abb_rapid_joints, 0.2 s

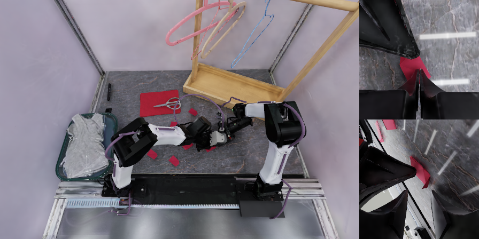R joints 8 118 63 -51 -53 -21, 231 -140 29, -27 77 -57, 22 -53 -82, 33. L joints -55 113 63 0 25 26, 210 -96 21, -2 -71 -71, -100 1 2, 0. Camera -99 27 857, 49 4 -87, 3 -100 -3
T_ROB_R: MoveAbsJ [7.8,117.8,63.1,-50.5,-52.7,-20.5], vmax, fine, tool0;
T_ROB_R: g_MoveTo 33.2;
T_ROB_L: MoveAbsJ [-55.0,113.4,62.8,-0.3,24.6,26.3], vmax, fine, tool0;
T_ROB_L: g_MoveTo 0.0;

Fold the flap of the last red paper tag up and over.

T_ROB_R: MoveAbsJ [8.5,117.8,63.2,-49.6,-52.8,-19.4], vmax, fine, tool0;
T_ROB_R: g_MoveTo 26.7;
T_ROB_L: MoveAbsJ [-55.1,114.7,63.3,-1.0,24.1,26.6], vmax, fine, tool0;
